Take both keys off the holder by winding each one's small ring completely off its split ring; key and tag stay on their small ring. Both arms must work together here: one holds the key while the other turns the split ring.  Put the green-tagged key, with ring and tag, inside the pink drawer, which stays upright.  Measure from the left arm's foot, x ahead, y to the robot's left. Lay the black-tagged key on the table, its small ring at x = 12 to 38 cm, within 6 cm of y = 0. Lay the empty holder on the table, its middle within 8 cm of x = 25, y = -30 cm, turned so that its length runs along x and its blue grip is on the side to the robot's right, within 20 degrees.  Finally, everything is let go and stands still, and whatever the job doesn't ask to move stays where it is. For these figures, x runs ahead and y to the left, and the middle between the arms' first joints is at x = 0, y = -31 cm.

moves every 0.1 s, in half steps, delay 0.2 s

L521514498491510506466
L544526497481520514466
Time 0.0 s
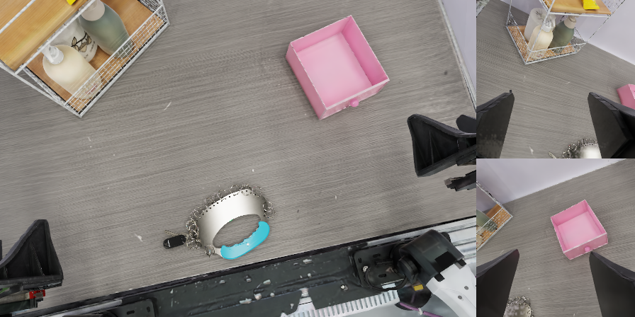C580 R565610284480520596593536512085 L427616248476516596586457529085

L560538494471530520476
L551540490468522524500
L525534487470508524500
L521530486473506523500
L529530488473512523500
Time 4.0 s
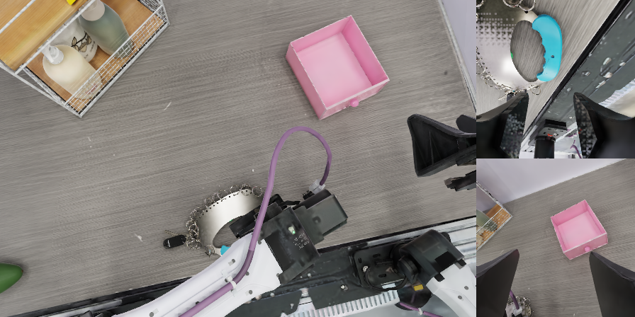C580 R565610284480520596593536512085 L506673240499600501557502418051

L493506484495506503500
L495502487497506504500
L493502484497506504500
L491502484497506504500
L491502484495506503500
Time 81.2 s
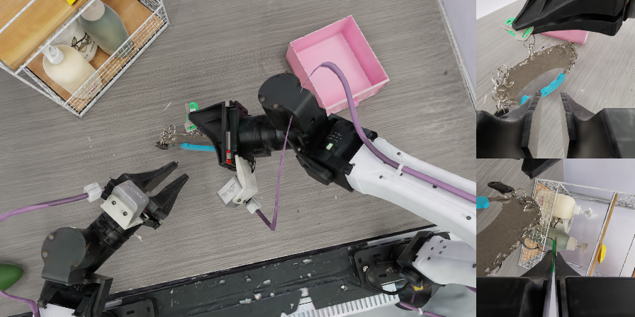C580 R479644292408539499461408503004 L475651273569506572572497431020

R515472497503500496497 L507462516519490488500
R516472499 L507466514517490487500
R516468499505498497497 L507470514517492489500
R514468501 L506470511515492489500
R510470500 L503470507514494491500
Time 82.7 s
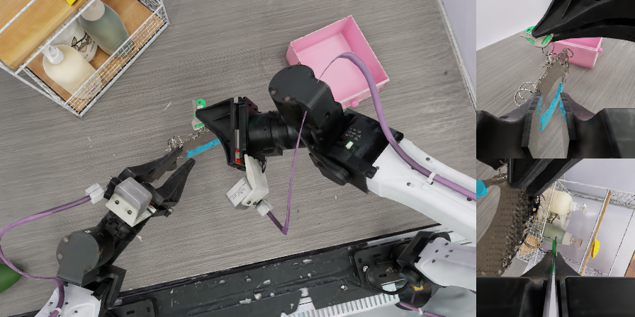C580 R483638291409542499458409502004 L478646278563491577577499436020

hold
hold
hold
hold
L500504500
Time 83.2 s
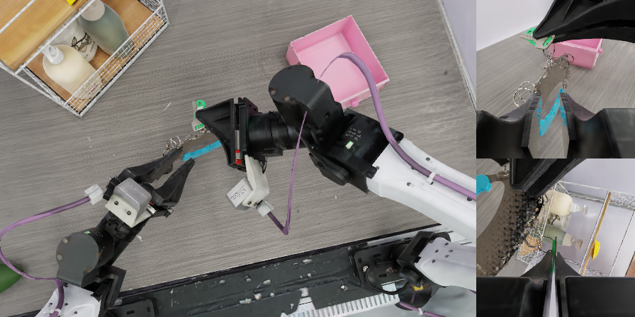C580 R483638290409542498458409502004 L478646278563491577577499436020

L500504500
L500504500
L500504500
L500504500
L500504500
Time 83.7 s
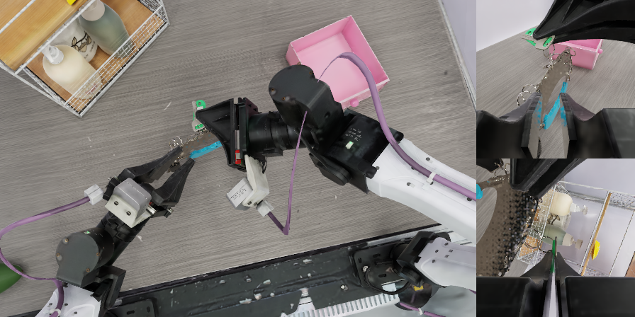C580 R483638290409542498458409502004 L478646278563491577577499436020

hold
hold
hold
hold
hold
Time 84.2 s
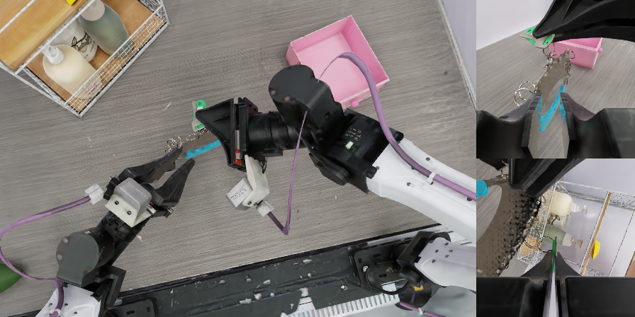C580 R483638290409542498458409502004 L478646278563491577577499436020

hold
hold
hold
hold
hold
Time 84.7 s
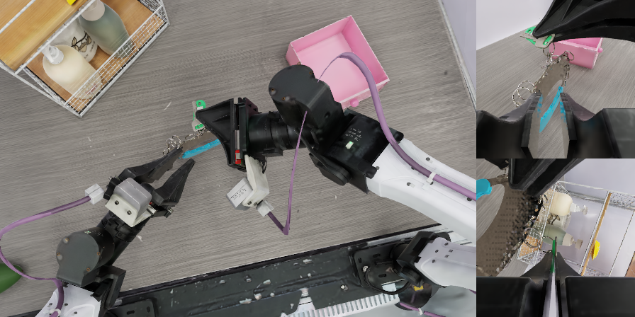C580 R483638290409542498458409502004 L478646278563491577577499436020

hold
hold
hold
hold
hold
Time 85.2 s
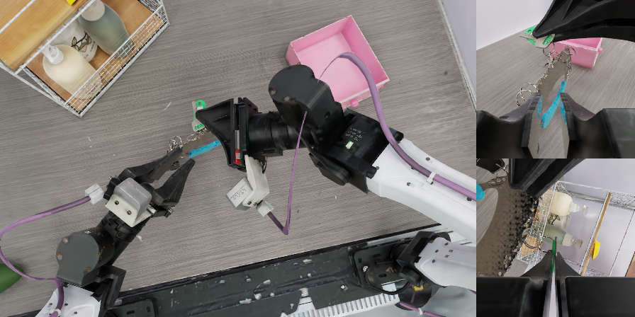C580 R483638290409542498458409502004 L478646278563491577577499436020

hold
hold
hold
hold
hold
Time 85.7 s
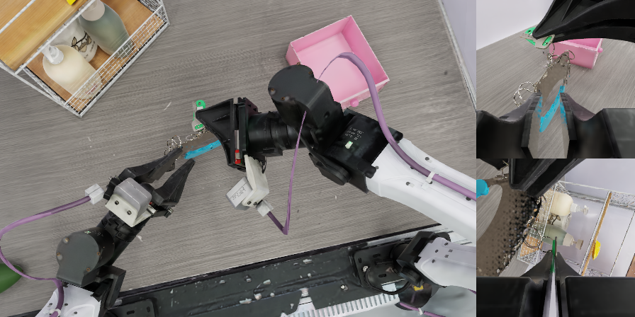C580 R483638290409542498458409502004 L478646278563491577577499436020

hold
hold
hold
hold
hold
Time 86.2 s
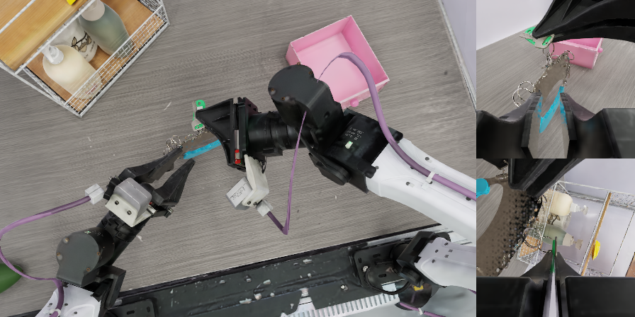C580 R483638290409542498458409502004 L478646278563491577577499436020

hold
hold
hold
hold
hold
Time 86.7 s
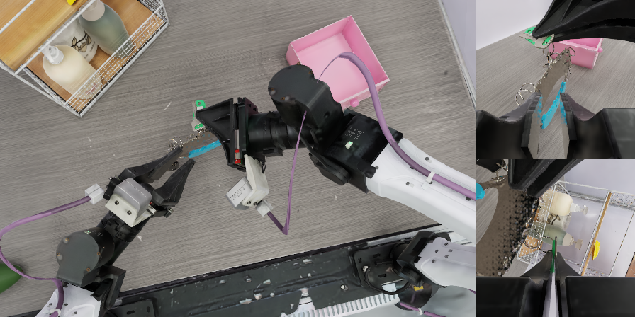C580 R483638290409542498458409502004 L478646278563491577577499436020

hold
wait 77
L505494505502500498491
L510490510505498497491
L514486513508496493493
L519476516512496492500
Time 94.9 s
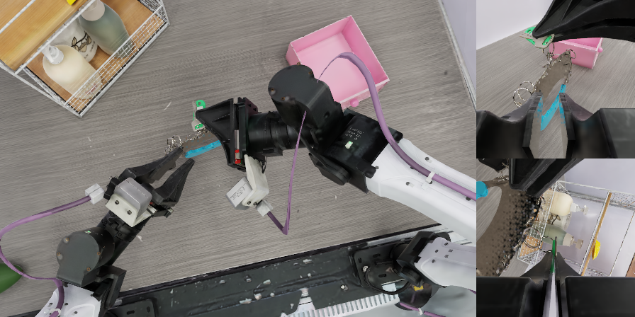C580 R483638290409542498458409502004 L478647278563492577577499436015

L519468518514496491500
L516462520517494489500
L515458524517494489500
L515456524514496491500
L515454524514498493500
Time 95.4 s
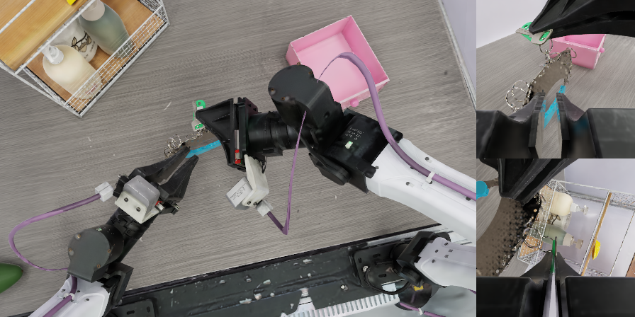C580 R483638290409542498458409502004 L480649280562490578578498438012

L516458522512498492500
L518466520509500494500
L518474520507500495500
L516474520505500495500
L517472518507500495500
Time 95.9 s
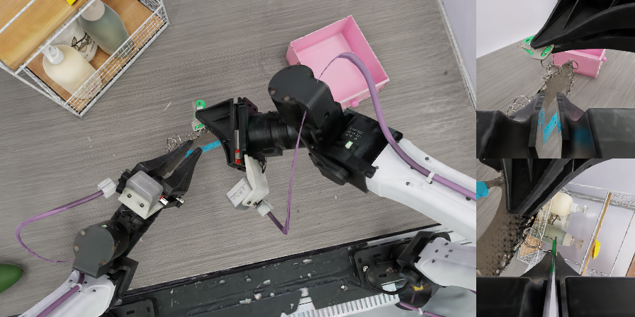C580 R483638290409542498458409502004 L481646282561486578579499439012

L515474515505500495500
L512476511505500497500
L510476510505500497500
L511478508505500497500
L511478508505500497500
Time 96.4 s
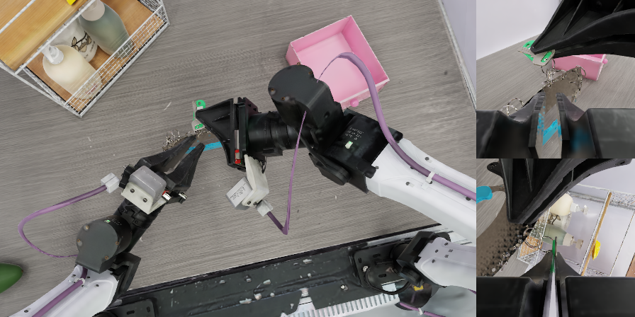C580 R483638290409542498458409502004 L483646284560486578579499439012

L509482506
L504490503
hold
hold
hold
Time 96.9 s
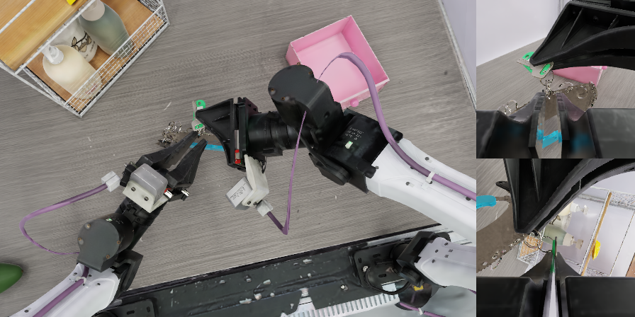C580 R483638290409542498458409502004 L484643285560483578579499439012

hold
L500494500
L500494500
hold
hold
